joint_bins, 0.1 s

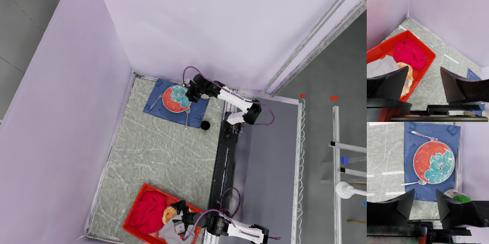R joints -22 71 67 -45 -14 -12, 299 -393 204, 67 -2 -74, -7 -100 -4, 57. L joints -5 39 51 -31 -17 -31, 261 310 285, 93 20 -31, 32 -86 40, 87. Camera 238 148 1460, 6 -27 -96, -98 -20 0

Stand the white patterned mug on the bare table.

119 126 125 125 127 123 151 128 128 128 128 128 128 255
